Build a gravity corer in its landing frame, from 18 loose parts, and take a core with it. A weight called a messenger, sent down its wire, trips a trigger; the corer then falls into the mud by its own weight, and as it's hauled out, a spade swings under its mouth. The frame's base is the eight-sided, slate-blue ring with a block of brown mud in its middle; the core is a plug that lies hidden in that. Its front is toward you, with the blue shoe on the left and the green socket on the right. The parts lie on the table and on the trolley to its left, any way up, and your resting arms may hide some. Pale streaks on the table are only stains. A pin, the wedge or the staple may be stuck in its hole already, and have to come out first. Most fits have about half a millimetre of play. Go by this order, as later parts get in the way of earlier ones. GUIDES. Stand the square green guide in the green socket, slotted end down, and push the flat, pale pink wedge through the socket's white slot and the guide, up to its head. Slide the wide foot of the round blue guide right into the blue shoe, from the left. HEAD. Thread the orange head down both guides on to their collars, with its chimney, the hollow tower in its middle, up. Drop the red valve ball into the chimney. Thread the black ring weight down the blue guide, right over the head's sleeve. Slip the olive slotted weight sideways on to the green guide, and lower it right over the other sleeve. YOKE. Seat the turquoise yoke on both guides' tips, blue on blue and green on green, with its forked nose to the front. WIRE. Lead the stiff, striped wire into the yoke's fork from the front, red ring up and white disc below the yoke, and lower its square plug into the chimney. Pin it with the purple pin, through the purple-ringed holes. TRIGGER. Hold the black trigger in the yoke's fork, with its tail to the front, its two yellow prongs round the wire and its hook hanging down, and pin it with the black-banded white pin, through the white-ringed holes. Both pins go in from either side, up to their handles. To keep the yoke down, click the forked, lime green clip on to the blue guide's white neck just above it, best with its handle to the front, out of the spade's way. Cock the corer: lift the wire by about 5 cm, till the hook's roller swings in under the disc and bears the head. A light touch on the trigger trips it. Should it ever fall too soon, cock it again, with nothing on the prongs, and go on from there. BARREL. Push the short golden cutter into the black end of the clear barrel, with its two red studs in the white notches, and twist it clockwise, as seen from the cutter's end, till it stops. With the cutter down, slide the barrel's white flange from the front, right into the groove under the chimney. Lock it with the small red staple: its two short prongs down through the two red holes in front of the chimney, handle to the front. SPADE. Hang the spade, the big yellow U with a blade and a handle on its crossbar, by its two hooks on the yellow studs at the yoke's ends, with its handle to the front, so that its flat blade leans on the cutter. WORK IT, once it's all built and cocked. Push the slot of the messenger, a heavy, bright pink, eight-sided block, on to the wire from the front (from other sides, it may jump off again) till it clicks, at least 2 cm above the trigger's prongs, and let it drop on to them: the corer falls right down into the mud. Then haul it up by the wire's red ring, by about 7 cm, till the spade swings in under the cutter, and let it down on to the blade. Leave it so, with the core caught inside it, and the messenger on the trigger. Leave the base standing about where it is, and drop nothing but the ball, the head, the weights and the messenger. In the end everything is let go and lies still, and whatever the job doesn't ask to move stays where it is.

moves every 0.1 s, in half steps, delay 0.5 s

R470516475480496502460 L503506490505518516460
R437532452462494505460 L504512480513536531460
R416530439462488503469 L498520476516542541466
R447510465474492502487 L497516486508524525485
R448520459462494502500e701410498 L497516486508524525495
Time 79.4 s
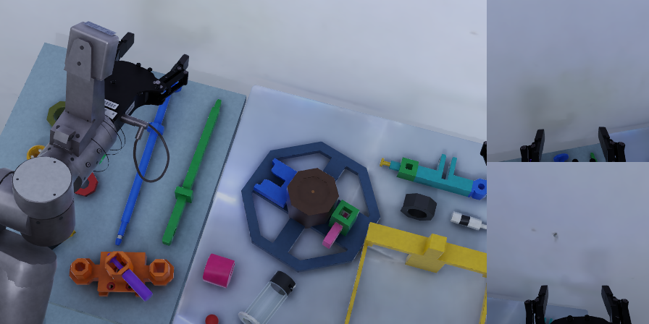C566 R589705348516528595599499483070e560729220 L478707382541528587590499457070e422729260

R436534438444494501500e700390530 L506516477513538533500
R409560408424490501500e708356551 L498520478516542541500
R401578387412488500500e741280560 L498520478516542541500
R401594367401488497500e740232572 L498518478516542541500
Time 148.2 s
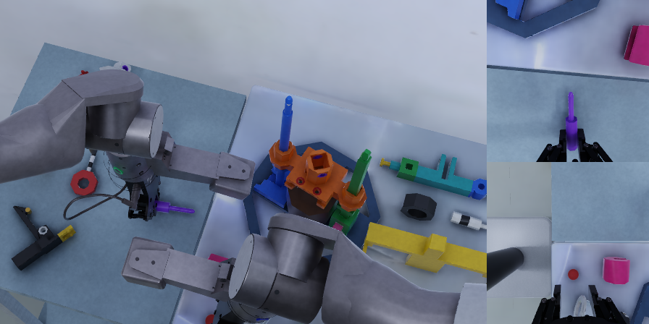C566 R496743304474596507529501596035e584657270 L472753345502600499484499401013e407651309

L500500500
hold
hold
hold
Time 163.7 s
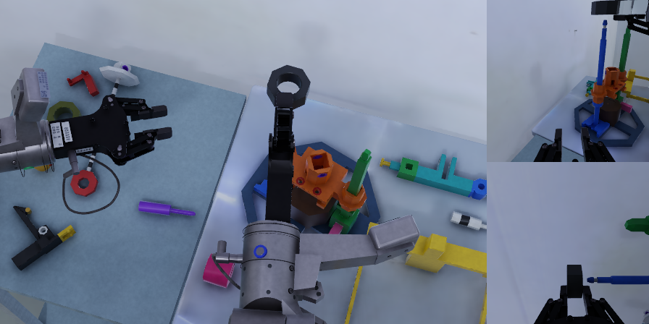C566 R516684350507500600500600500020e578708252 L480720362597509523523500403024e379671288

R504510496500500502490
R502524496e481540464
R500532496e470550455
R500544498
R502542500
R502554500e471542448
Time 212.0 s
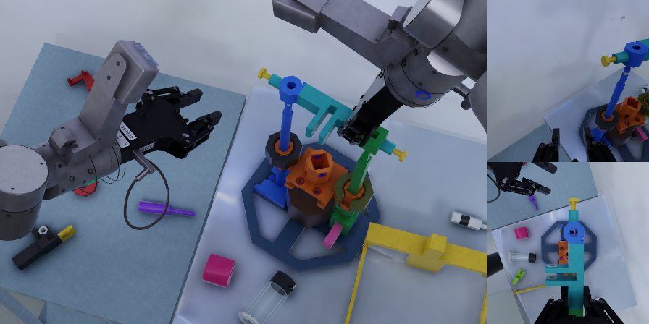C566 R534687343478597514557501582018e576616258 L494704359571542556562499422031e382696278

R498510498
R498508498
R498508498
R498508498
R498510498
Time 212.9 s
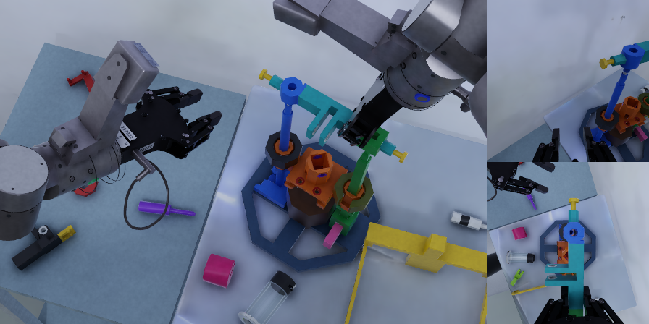C566 R534688343479597515557500582018e577617259 L494704359571542556562500422031e382696278

R497526494
R499524494
R500522496
R500524496
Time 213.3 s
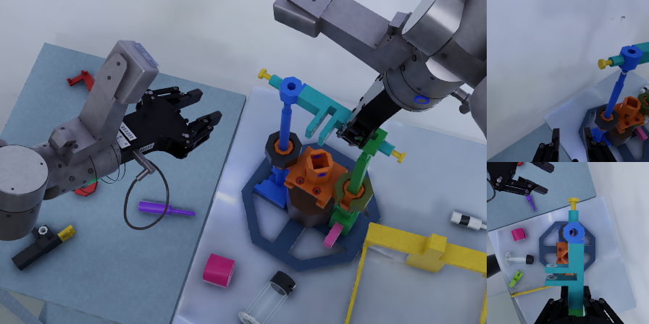C566 R534690343478596515557500582018e578618259 L494704359571542556562500422031e382696278

R500500500500500500490
R500500500
hold
hold
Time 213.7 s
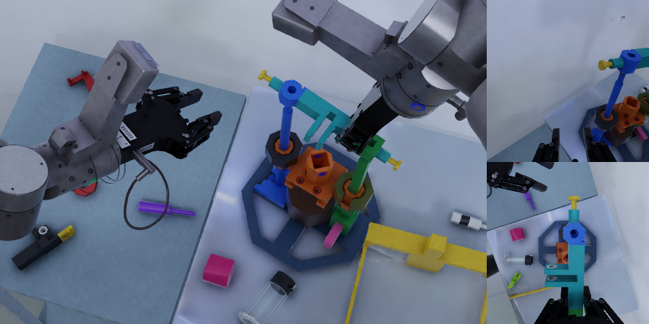C566 R534692344478596516557500582018e578619259 L494704359571542556562500422031e382696278

hold
R502502498
R501500494498498498490
R502502496
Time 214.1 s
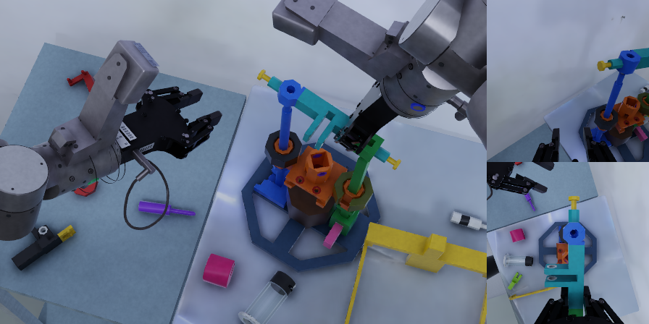C566 R533692344478596516557500582018e578619259 L494704359571542556562500422031e382696278

R500504498
R500506500
R500512500
R498516498
R498518498
R498518496
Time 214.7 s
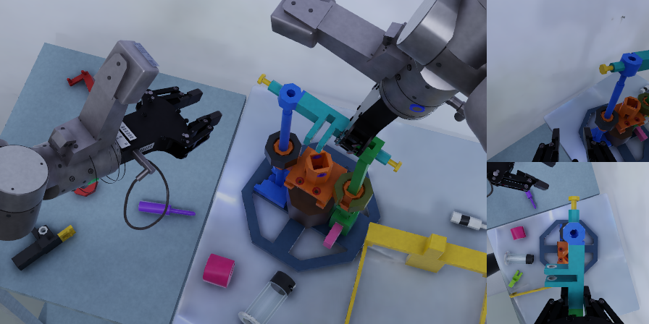C566 R534693343478597514557500582018e578619259 L494704359571542556562500422031e382696278

R499522494
R500500500500500500490
R500500500
hold
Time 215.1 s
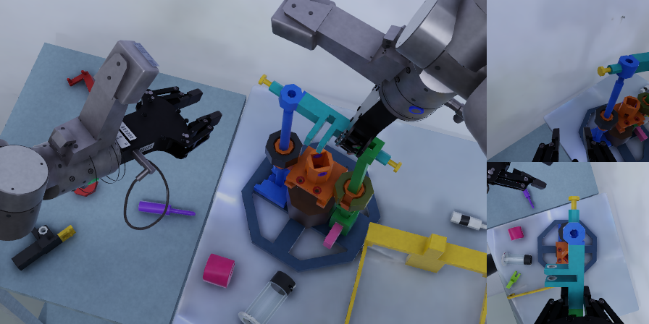C566 R534694344478596516557500582018e578619260 L494704359571542556562500422031e382696278

hold
hold
R500502496
R499500494498498500490
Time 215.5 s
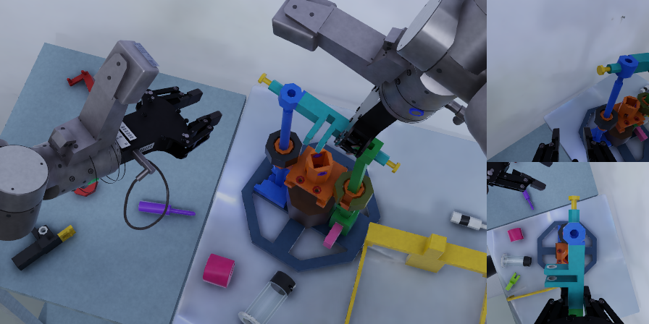C566 R534694344478596516557500582018e579620260 L494704359571542556562500422031e382696278

R499502494
R502504498
R502510500
R502516500
R500520496
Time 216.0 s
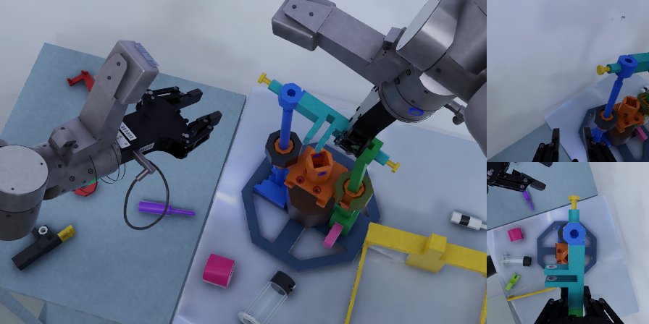C566 R534694343478596515556500583018e579620260 L494704359571542556562500422031e382696278

R499524494
R500500500500500500490
hold
hold
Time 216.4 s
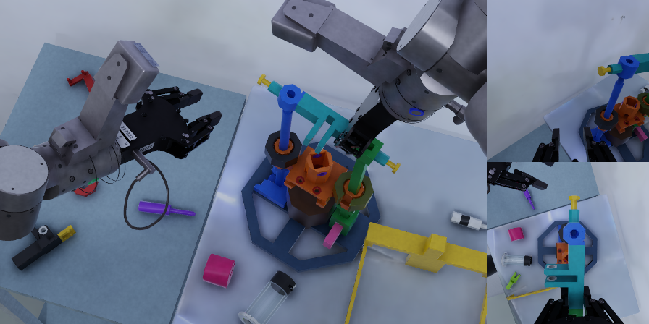C566 R534695344478596516556500583018e579620260 L494704359571542556562500422031e382696278

hold
hold
R500502496
R499500494496500498490
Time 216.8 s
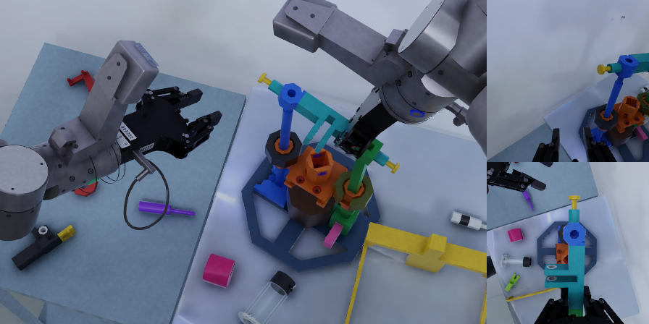C566 R534695344477596516556500583018e579620260 L494704359571542556562500422031e382696278

R499502494
R500504498
R502510500
R502516498
R500520496
R499524494
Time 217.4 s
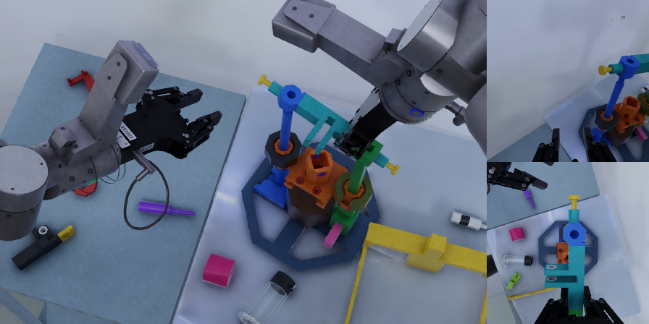C566 R534695343478596514556501583018e579620260 L494704359571542556562500422031e382696278

R500500500500500500490
hold
hold
hold
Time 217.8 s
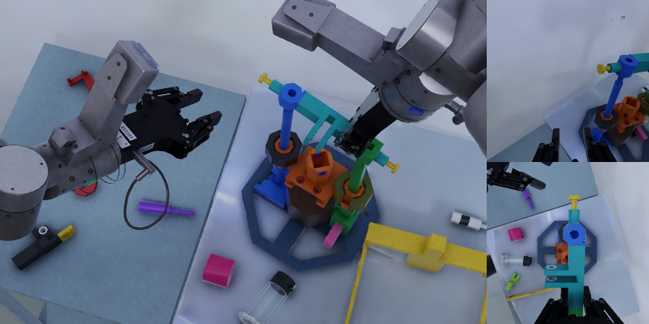C566 R534695344478596516557500582018e579620260 L494704359571542556562500422031e382696278

R500502496
R499500494496498498490
R499502494
R500504498
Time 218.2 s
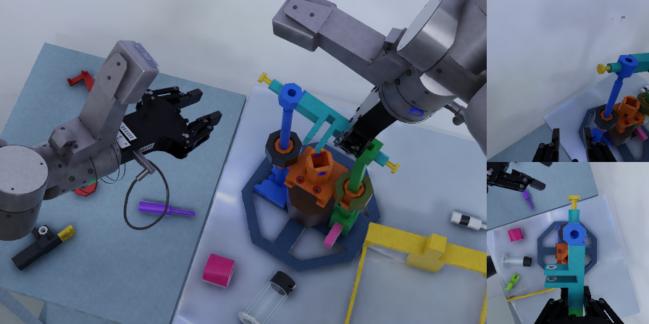C566 R534695343478596515557500582018e579620260 L494704359571542556562500422031e382696278

R502510500
R502516500
R500522496
R500522496
R500500500500500500490
hold
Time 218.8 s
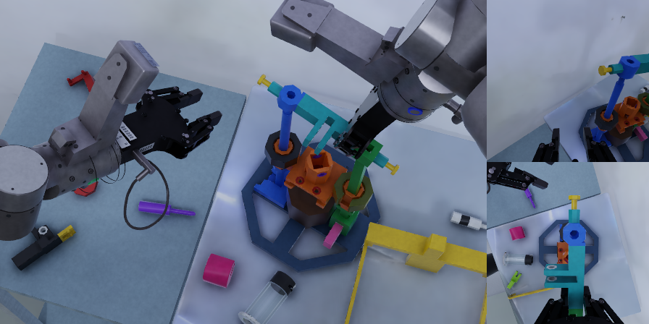C566 R534695344478597515556500583018e578620260 L494704359571542556562500422031e382696278

hold
hold
R500498498
R500494498
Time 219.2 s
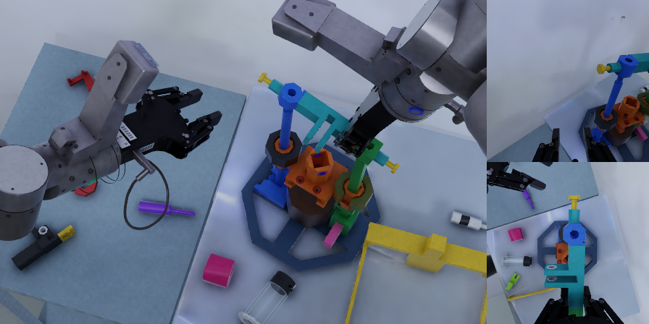C566 R534695344478596515557500582018e579620260 L494704359571542556562500422031e382696278

R500494498
R500494500
R500496502
R500496502
R500496502
R498496500
R498496500
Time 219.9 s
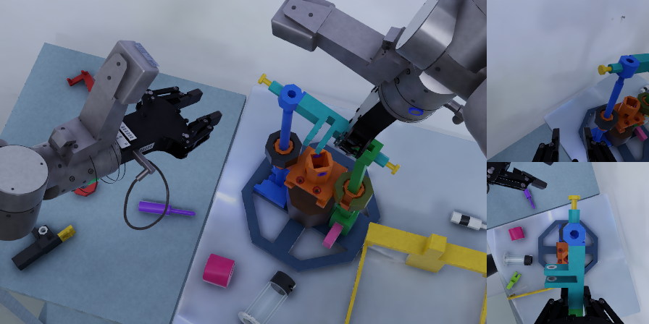C566 R534695343478596514556500583018e578620260 L494704359571542556562500422031e382696278

R498496500
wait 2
R500494500
R500488498
R500484498
R500484500
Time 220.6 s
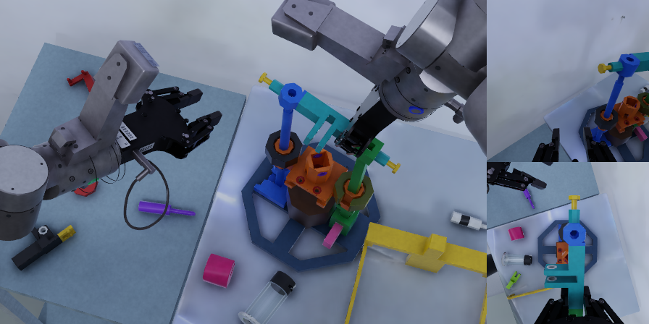C566 R534694343478596515556500583018e578619260 L494704359571542556562500422031e382696278

R500484500
R502486500
R502486498
R502486498
R502486498
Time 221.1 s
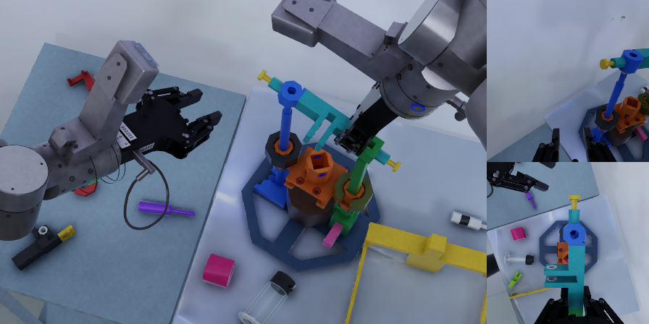C566 R534692343478596515556500583018e578618259 L494704359571542556562500422031e382696278

R502488500
R502494500
hold
R504504500
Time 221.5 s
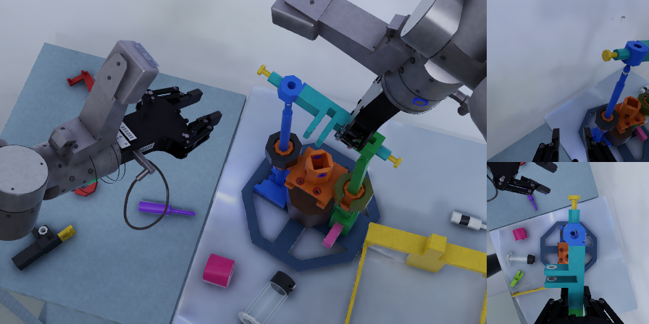C566 R533689343478596515556500583018e577617259 L494704359571542556562500422031e382696278

R504504500
R502504500
R502502500
hold
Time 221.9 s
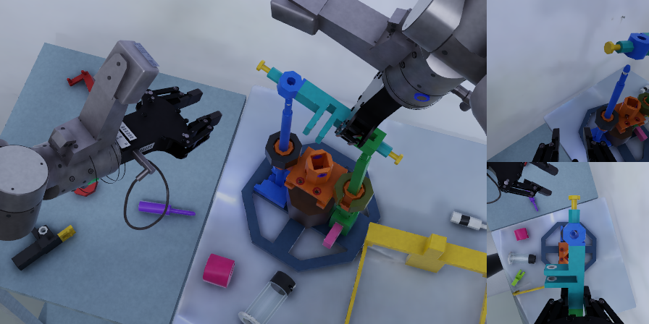C566 R533687343478596515556500583018e577616258 L494704359571542556562500422031e382696278

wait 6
R500500500495500494490
R500500500491500491490
R498498500491500489490
R500498502493500487490
R502498502493500487490
R500496502493500487490
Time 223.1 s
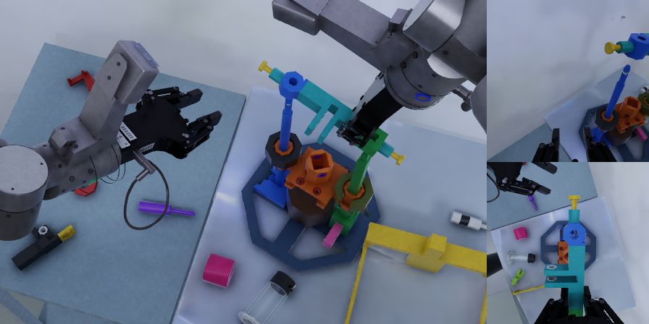C566 R534687342480597512556501583018e574616259 L494704359571542556562500422031e382696278

R500500502497500492490
R500504502
R502506500
R500506498
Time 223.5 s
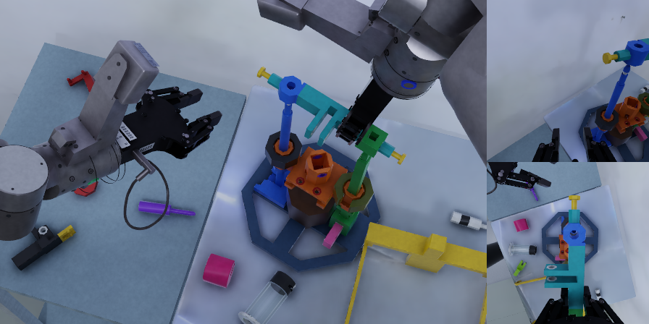C566 R534687342487599507556502583018e569615262 L494704359571542556562500422031e382696278

R498508498
R496508498
R496506498
R498506498
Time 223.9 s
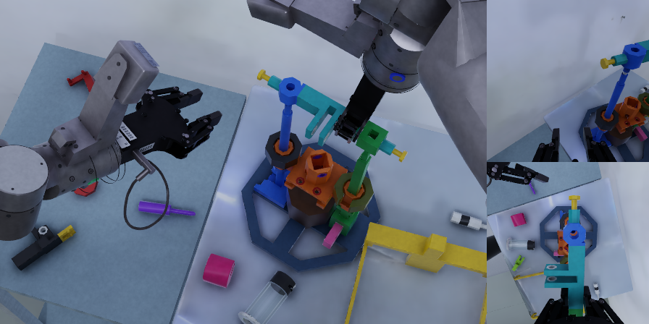C566 R534688343491599506556500583018e565615263 L494704359571542556562500422031e382696278

R498510498e511512505
R498514498e513514507
R496518498
R498518498
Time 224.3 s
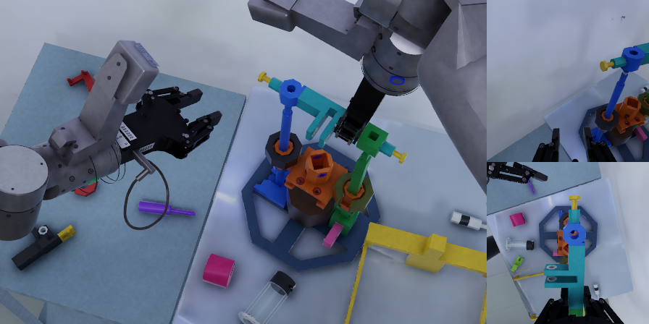C566 R534689343491599506556500583018e566616263 L494704359571542556562500422031e382696278

R498516498
R498516498
R498516498
R498516496
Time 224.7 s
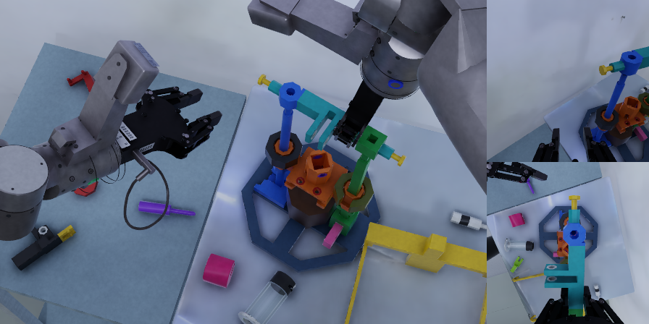C566 R534691343491599506556500583018e567617264 L494704359571542556562500422031e382696278

R498516498
R498516498
R498516498
R498510498
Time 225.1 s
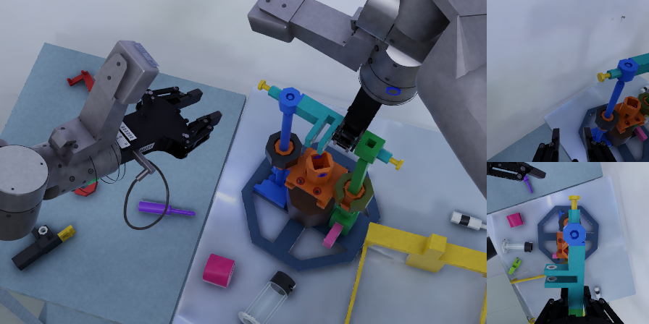C566 R534694343491599506556500583018e568618264 L494704359571542556562500422031e382696278

R498504498
R498504498
R498504498
R500504498
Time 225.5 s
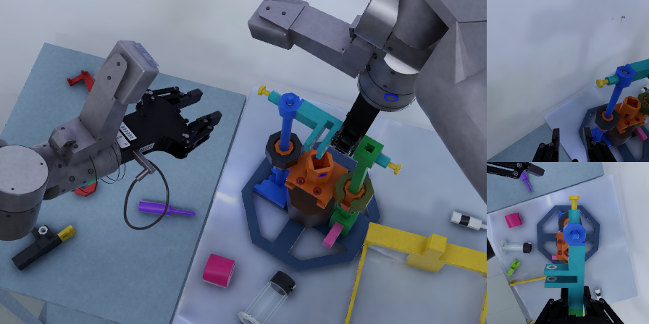C566 R534697343491599506556500583018e569619265 L494704359571542556562500422031e382696278

R500504498
R500504498
R500502498
R500502498
R500504498498500500514 L500500500500500500488
R500504498498500500512 L500500500500500500488
R500502498500500500510 L500500500500500500492
hold
R498496500
R498496502
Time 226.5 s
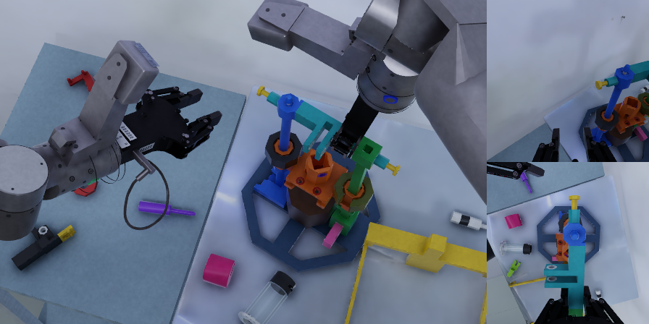C566 R534697343490599506556501583019e569620265 L494704359571542556562500422027e382696278

hold
hold
hold
R502480500 L470526505492492501500
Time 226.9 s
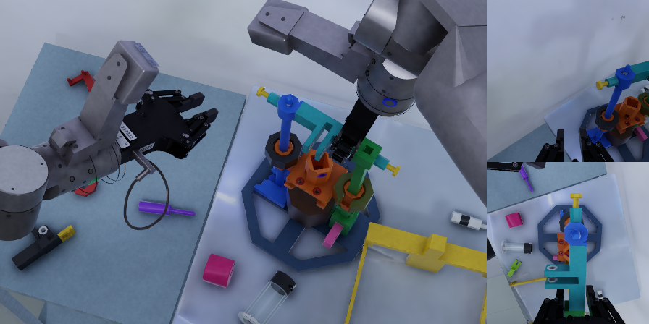C566 R534698342491599505556501583029e569620265 L494704359571542556562500422020e382696277

R504462498 L443552509482482502500
R508448501 L421570511476474504500
R508448501 L417574512474472504500
R506468501 L415576510472472505500
R504490502 L415574510472474505500
R504502500 L415574512474474504500
R504504500 L415574512474472504500e498512476
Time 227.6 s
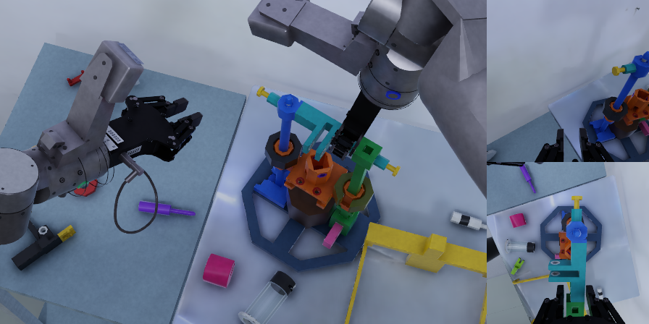C566 R534690342490599505556502583029e568617264 L483714360563550559572491431020e379695273

R504504500 L415574510472472505500e502518480
L419572510474472502500
L427564511478476502500
L438556508480480502500
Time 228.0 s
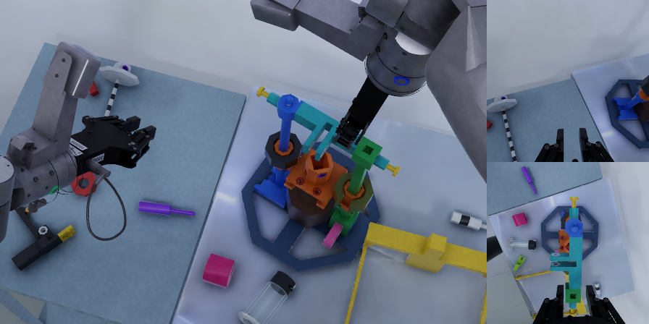C566 R534687342490599506556501583029e567616263 L468726362552561559582482446020e376695269

L466530505488488501500
L488510503
L502500500
hold
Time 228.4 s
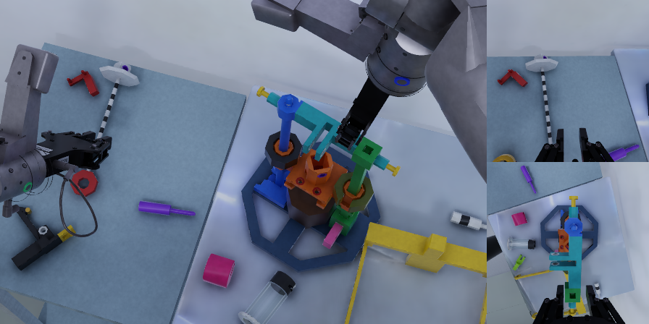C566 R535688342490599506556501583029e567616263 L452740364540573555591477465020e376696266

hold
L511524515
L521548530
L524550526
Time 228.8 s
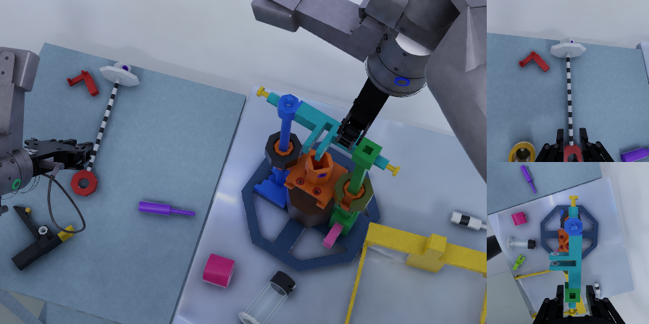C566 R535688342490599506556501583029e567616263 L448744364537576554593476471020e377698266

L520534518
L511516511
L504506504
hold
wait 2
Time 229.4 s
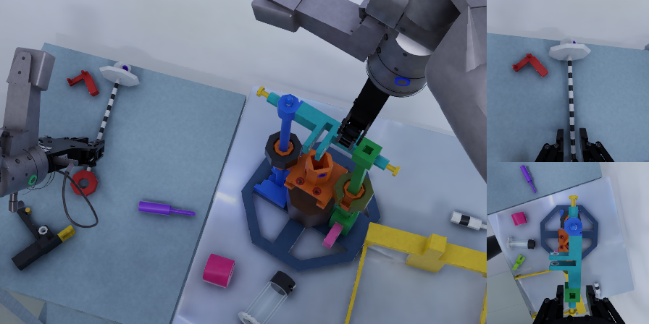C566 R535688342490599506556501583029e567616263 L451752370536576554593476472020e381702268

L500500500502500500480
L500500500502500500480
L500502498500500500490
L500502498498500500495
L500502498500500500495
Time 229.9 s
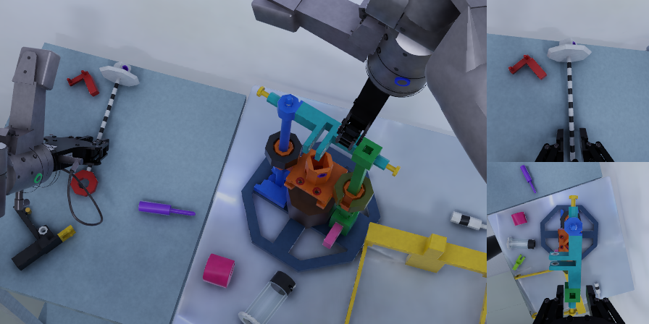C566 R535688342490599506556501583029e567616263 L452752370537576554593475472015e382703269

L500502498500500500495
hold
hold
R526474496511506513500 L500478500
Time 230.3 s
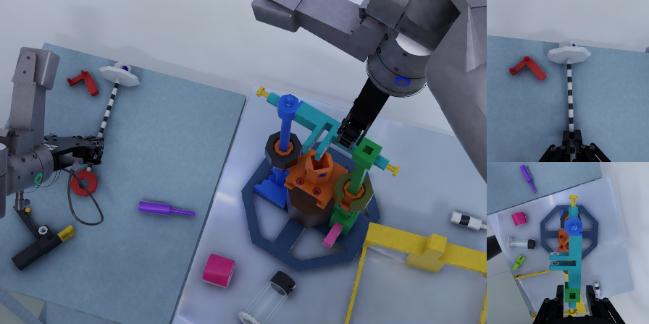C566 R535688342490599506556501583029e567616263 L452752370537576554593475471006e382703269

R552448493522512526500 L500454500
R573464489532516537500 L510442503520508518495
R575500483534516541500 L521442506537514533495
R576542475532516543500 L543454488541520534495
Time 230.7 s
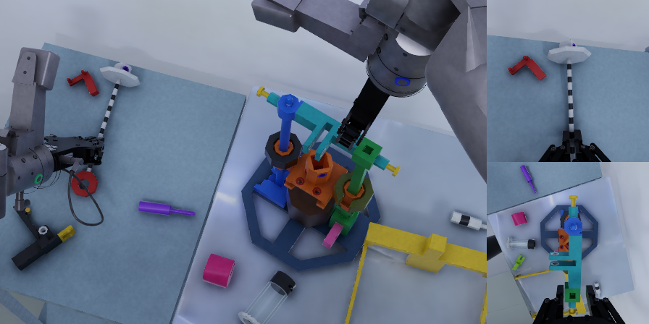C566 R535688342489599507557501582029e574616259 L452752370537576554593475472006e382702269

R572562475530516541500 L545458482544522536495
R558580477523512534500 L548458472545526534495
R545586482517510527500 L549460465543530532495
R533578485510508519500 L548460455543532530495
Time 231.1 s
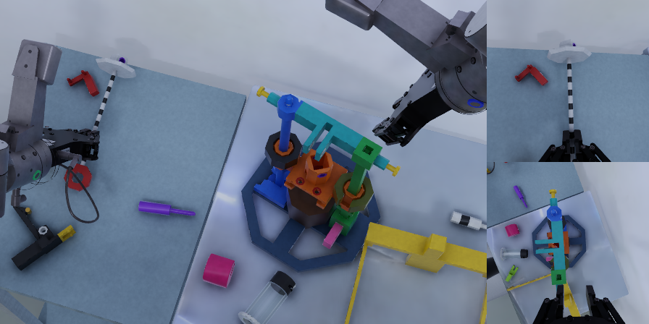C566 R550684341468590531565497576029e594623245 L453743370528572563593495464006e381701269

R527566487507506513500 L546460452543532528495
R511536493505502508500 L543462446541534526495
R503516494e505518493 L539462444541534526495
Re502510498 L535462447543534526495
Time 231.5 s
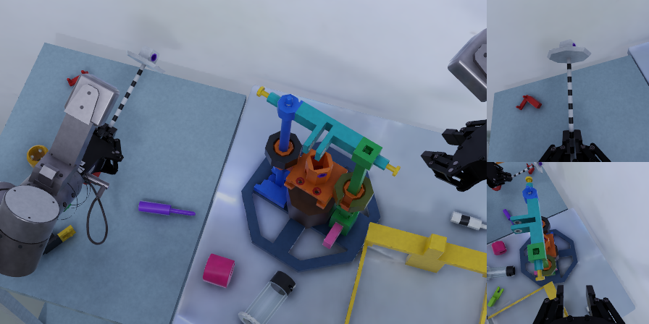C566 R560697338454575547571499570029e611637230 L460735366524557578584528454006e379698269

L535464447543536526495
L532464451543536526495
L530464455542534524495
L531466461542532524495
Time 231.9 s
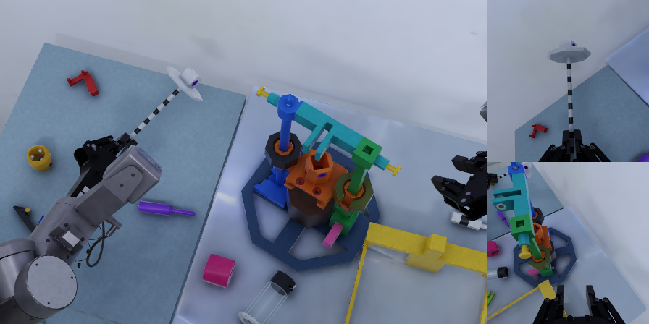C566 R563705337451571551573501569029e614644225 L468726358534536587564559451006e374691268

L533466465544532522495
L535466471546532522495
L538468474546530522495
L540468478548530520495
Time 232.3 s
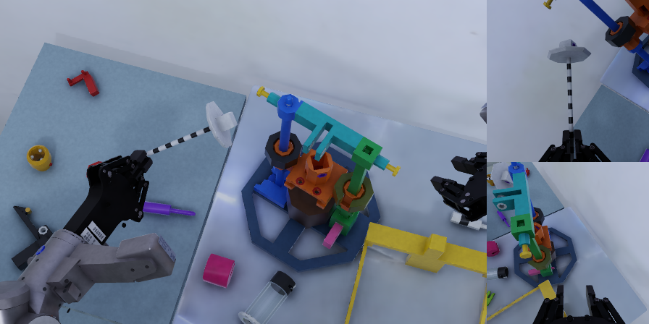C566 R563705337451571551573501569029e614645225 L476716347553513584536586464006e370682267

L544468480548532520495
L545470482548530520495
L547468482550530517495
L547470482550532517495
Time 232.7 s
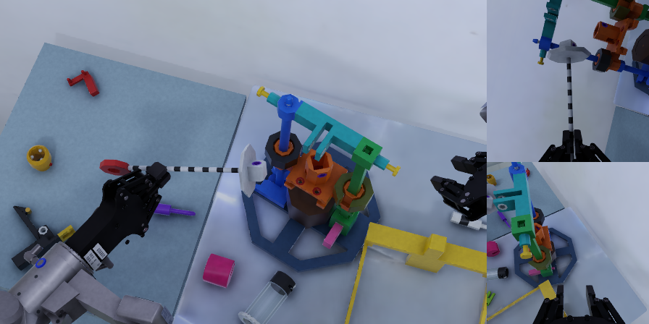C566 R563705337451571551573501569029e614645225 L484709340570496571516598490006e369680268

L545472486550532517495
L543472488550530517495
L543468488550530517495
L541468488550532517495
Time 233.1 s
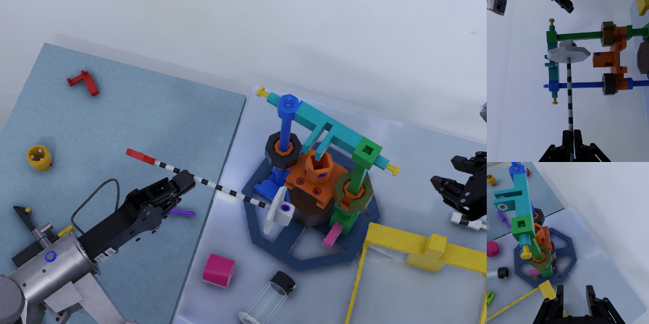C566 R563705337451571551573501569029e614645225 L492704335584487552504598519006e370681270

L539468492550532516495
L538470497550530517495
L536470497550530517495
L534466499550532519495
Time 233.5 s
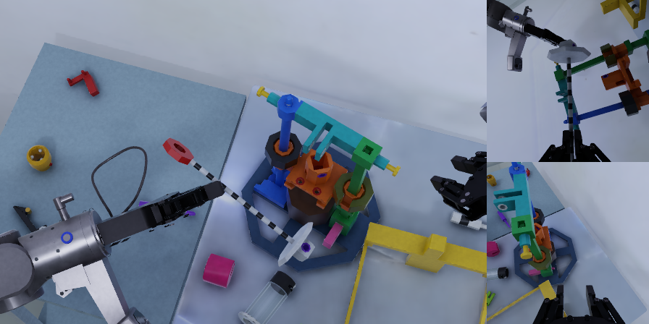C566 R563705337451571551573501569029e614645225 L503700330597487522499584555006e375684276

L532468501550530519495
L531464505550530521495
L529466505548530524495
L527458512550528523495
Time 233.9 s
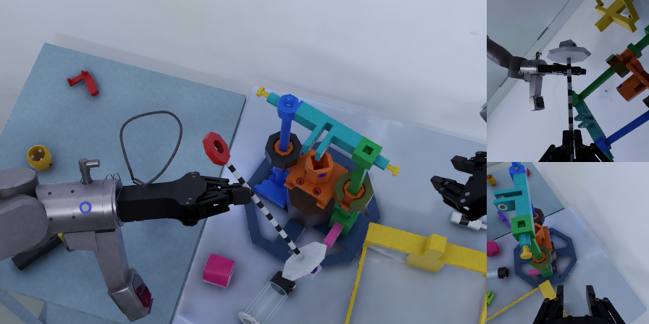C566 R563705337451571551573501569029e614645225 L510697328600498496504560580006e381685284

L525456512549528526495
L523448514549526528495
L524442516549526528495
L531452529534518519495
